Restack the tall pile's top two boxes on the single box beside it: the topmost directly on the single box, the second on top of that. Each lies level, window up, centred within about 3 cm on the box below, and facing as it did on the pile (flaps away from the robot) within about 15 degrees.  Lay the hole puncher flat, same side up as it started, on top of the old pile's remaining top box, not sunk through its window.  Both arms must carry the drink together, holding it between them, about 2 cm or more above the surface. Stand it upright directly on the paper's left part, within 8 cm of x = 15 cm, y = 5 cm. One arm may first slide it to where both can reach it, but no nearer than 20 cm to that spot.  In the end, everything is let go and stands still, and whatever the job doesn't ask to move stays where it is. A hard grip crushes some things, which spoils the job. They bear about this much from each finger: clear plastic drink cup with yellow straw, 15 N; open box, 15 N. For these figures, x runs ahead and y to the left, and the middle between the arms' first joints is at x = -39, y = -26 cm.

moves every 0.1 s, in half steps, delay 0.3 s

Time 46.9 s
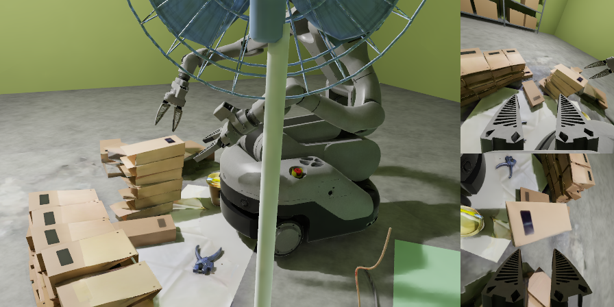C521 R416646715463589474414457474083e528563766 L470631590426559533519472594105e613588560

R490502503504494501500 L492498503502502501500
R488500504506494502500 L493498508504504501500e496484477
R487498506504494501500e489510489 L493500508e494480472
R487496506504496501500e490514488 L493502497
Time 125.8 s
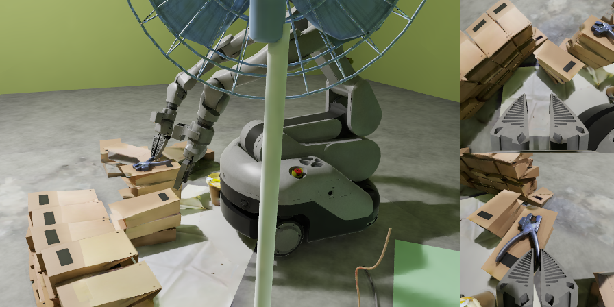C521 R404681702470586460420500560014e502563749 L452661581463593504527506596061e538527541

R506508502500500500516
R504504501
R503504503
R503504503
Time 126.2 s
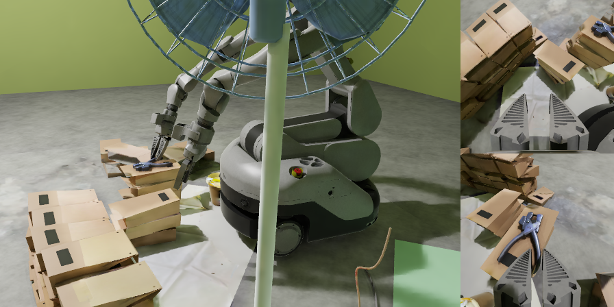C521 R405682702470586459420500560029e502564749 L452661581463593504527506596061e538527541

hold
R502490505
R503478508
R505472510
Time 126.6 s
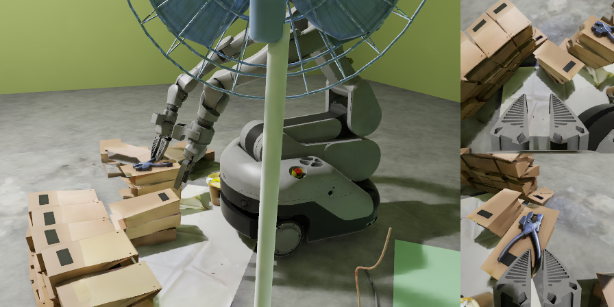C521 R405683702470586459420500560030e503564749 L452661581463593504527506596061e538527541

R499476508
R497474507500500500505
R500470506500500500505
R499470504
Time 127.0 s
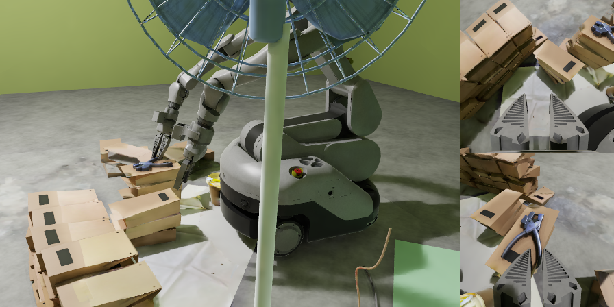C521 R407680703470586460420500560030e504562752 L452661581463593504527506596061e538527541

R498470506500500500508
R498468506500502500508
R499470504499502502505
R498470506499500502522
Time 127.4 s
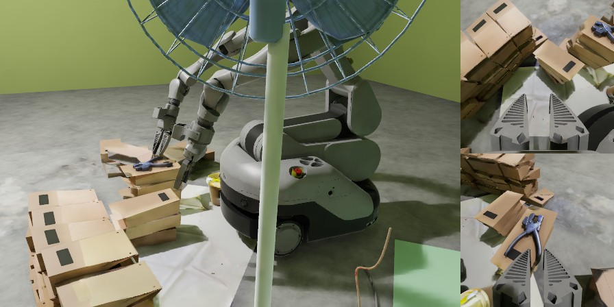C521 R408676705470587460420500559035e505559755 L452661581463593504527506596061e538527541

R499468508500500500522
R500464506500500500512
R499464504
R500464504
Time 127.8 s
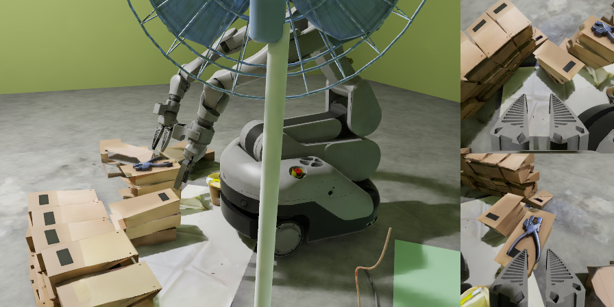C521 R408671706470586460420500560055e506556757 L452661581463593504527506596061e538527541

R500464504
R500468504
R497480501
R496490499
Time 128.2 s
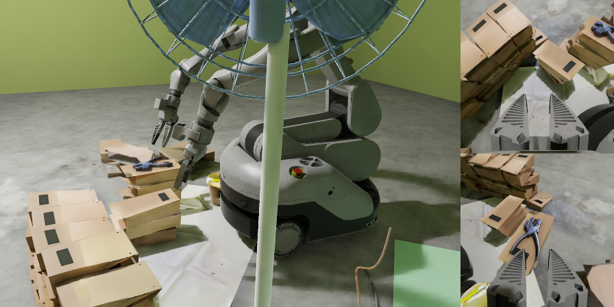C521 R409665707470586460420500560061e507552760 L452661581463593504527506596061e538527541

R497494497
R497494497
R497494497
R498496499
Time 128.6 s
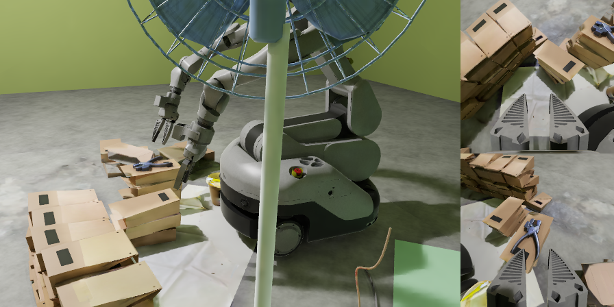C521 R409663708470586460420500560061e508551761 L452661581463593504527506596061e538527541

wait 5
R501502503e502500501
R503512510501496503500e506504502
R510524519502492505500e511508504
R523542530503488508500e518510509
R536554540503484508500e525512512
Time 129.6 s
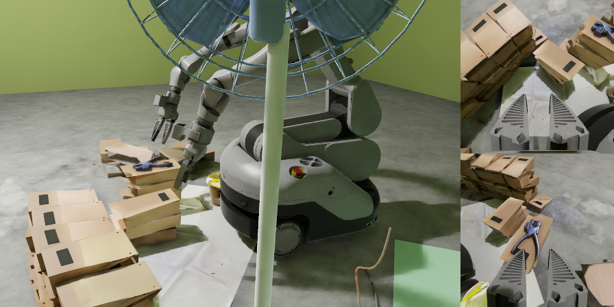C521 R409662708470586459420500559061e508551761 L452661581463593504527506596061e538527541

R551562545506480507500e529514513
R570566546506474507500e533514515
R591570548505470504500e537514516
R610568549504468501500e539512517
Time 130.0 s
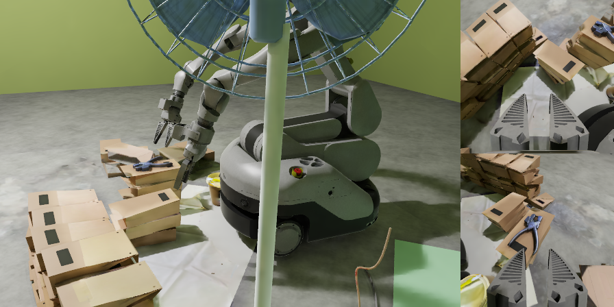C521 R412668713468585458415494552061e512552763 L452661581463593504527506596061e538527541

R631566548503464499500e540508518
R649562546504462495500e539506517
R661554544503462493500e539502517
R668546543500462489500e537502516
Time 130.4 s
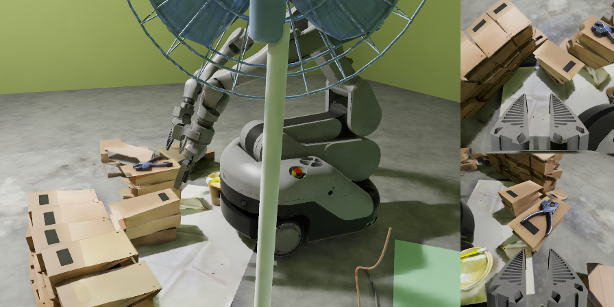C521 R428680721474585454406489533061e518555765 L452661581463593504527506596061e538527541

R665536544500464489500e533500515
R649524536498470489500e529498513
R633516532498474489500e524496511
R603510527500480489500e518496509
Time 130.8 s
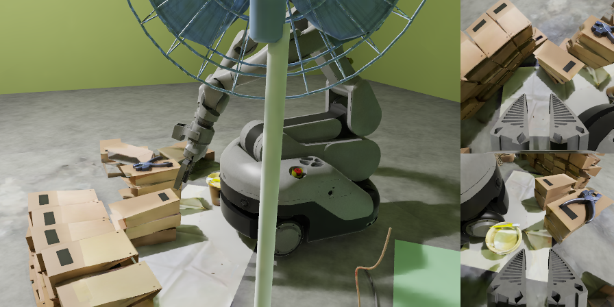C521 R457688729490586450401493507061e525555768 L452661581463593504527506596061e538527541

R570506518501488492500e512496507
R535504509500494496500e507498503
R520504503
R509502499
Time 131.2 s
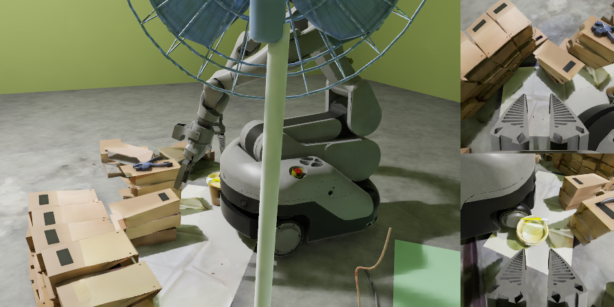C521 R479691734503586448400499491061e529555770 L452661581463593504527506596061e538527541

R507502498
R507502498
R507502498
R507502498
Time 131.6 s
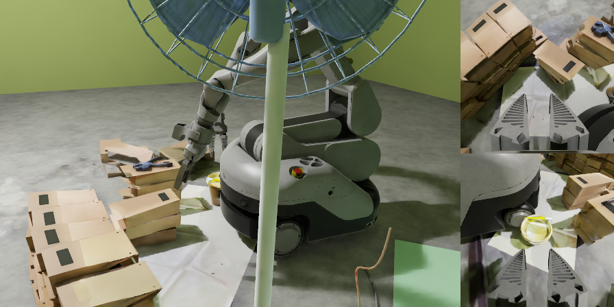C521 R481691735505586448401500490061e529555770 L452661581463593504527506596061e538527541

R504502500
hold
hold
hold
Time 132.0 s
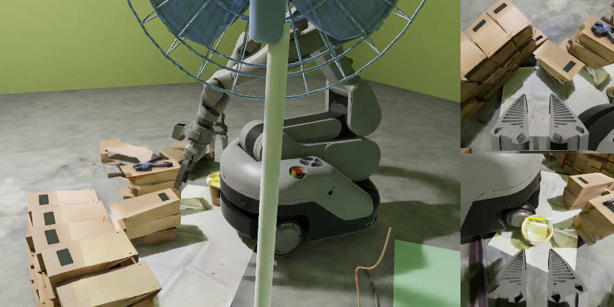C521 R482691735506585448401500489061e529555770 L452661581463593504527506596061e537527541

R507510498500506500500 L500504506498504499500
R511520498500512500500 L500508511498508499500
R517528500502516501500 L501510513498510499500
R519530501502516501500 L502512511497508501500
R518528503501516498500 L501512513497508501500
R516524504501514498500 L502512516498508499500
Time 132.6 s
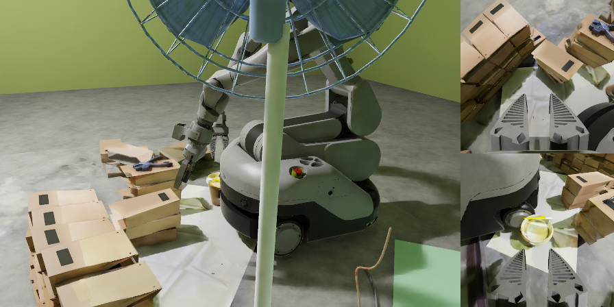C521 R483693734503585448400499494061e530555771 L452662582464593505530507595061e537528542

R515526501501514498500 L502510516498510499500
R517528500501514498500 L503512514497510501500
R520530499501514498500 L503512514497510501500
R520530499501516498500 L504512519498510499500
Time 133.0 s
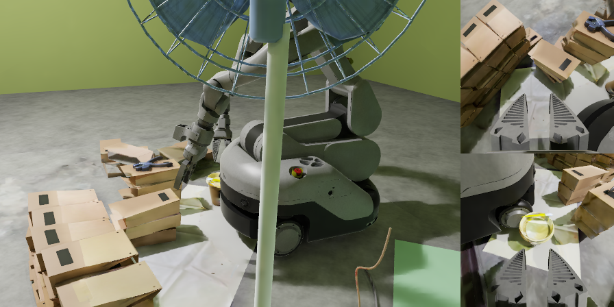C521 R485698734498585448400499503061e532556771 L452663585463593506535508593061e535528543

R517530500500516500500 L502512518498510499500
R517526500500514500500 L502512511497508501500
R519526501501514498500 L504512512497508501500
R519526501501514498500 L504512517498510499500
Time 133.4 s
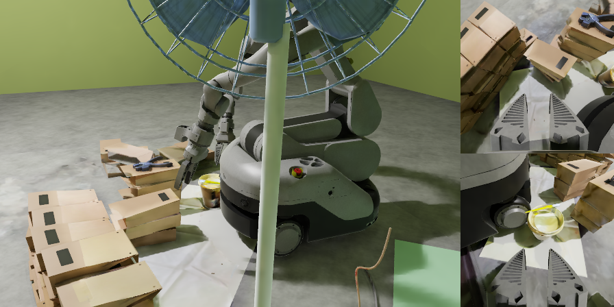C521 R488703733493585448401499513061e534558771 L453665588463593506541510591061e534529545

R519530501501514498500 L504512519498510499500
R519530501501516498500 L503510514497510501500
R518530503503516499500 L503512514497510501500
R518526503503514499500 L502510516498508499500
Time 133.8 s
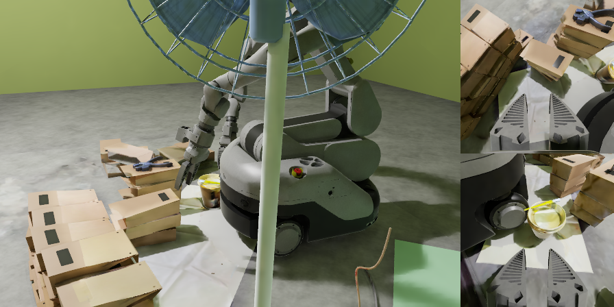C521 R491708733489585449402500521061e536560771 L453667590464593507546511588061e533530546

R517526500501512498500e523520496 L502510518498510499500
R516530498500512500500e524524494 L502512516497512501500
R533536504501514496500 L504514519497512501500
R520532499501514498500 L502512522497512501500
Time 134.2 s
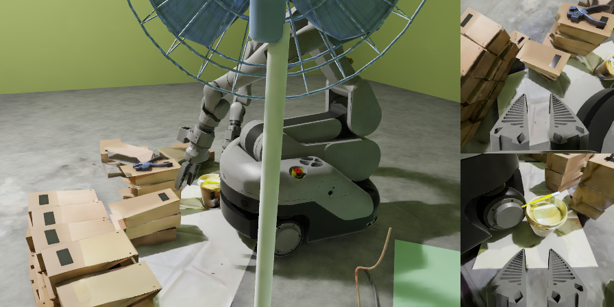C521 R492713732483585450405499530061e539562770 L453668593464593508551513585061e531530548

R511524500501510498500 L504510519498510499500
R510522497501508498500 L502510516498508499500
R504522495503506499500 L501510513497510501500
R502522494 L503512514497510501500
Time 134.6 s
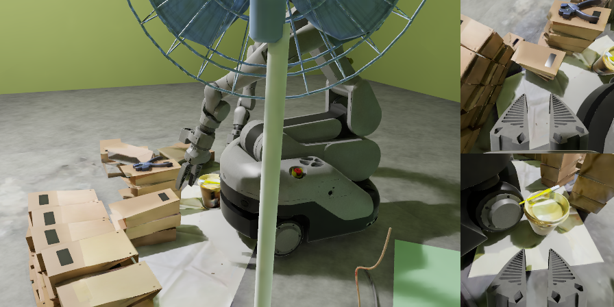C521 R495718731480585451407500537061e542566769 L454670596464593509558515580061e530531550

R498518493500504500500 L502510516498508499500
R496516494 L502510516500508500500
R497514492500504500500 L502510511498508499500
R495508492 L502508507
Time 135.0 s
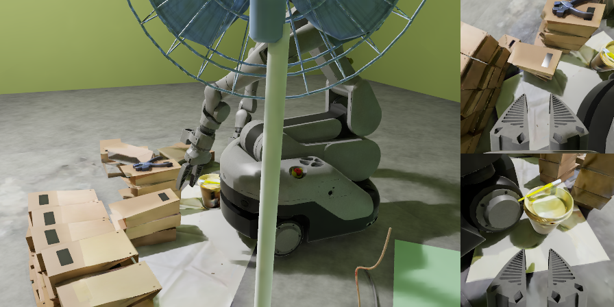C521 R496722729479586453408500540061e543569767 L454671599464593510562516577061e528531551

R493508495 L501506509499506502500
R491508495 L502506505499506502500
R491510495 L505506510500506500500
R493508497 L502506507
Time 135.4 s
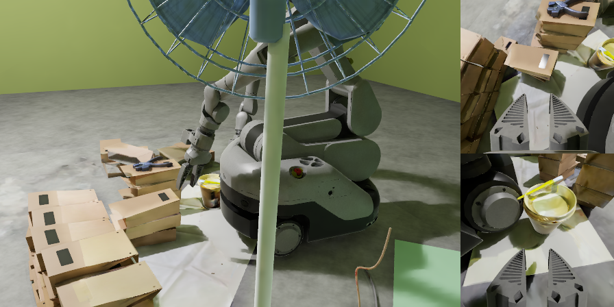C521 R496724728479586453409500541061e544572765 L454672601464593510565517574061e527532553

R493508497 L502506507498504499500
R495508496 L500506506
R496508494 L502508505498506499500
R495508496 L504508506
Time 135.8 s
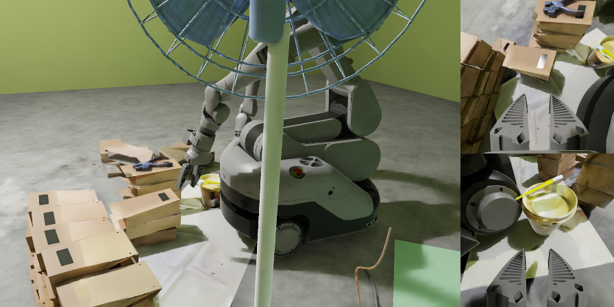C521 R495726727478585453409500542061e544573764 L454673602464593511567517572061e527532554

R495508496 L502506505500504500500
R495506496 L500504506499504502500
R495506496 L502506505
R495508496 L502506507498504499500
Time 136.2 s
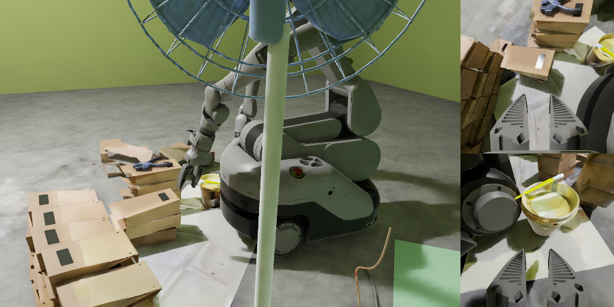C521 R495727725478585453409500542061e544575763 L454674603465593511569518570061e526532555

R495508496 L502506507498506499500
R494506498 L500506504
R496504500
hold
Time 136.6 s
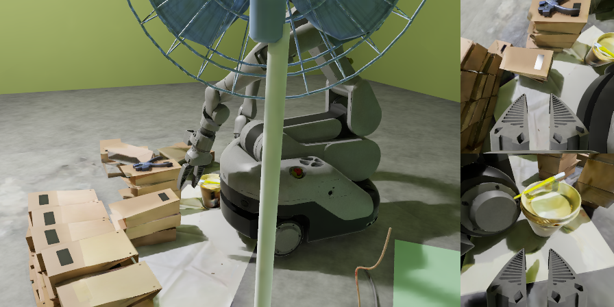C521 R494728724478585453409500542061e544576762 L454675605465593512571518568061e526532555

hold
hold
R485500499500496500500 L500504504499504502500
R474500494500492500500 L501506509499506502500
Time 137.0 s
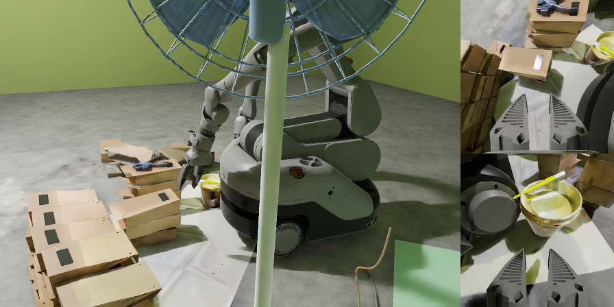C521 R494729724478585453409500542061e543577761 L454675605465593512572518567061e525533556

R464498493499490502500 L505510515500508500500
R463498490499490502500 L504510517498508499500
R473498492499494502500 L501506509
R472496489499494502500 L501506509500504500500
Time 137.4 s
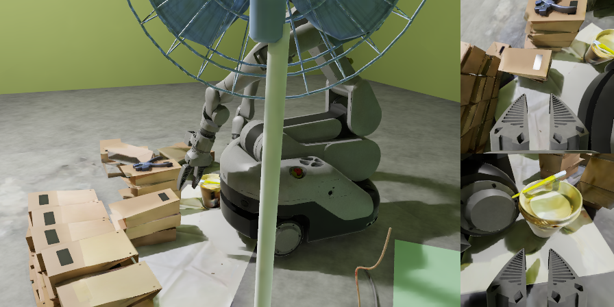C521 R492729724481586452408501538061e542578760 L454676606465593512573520565061e525533556

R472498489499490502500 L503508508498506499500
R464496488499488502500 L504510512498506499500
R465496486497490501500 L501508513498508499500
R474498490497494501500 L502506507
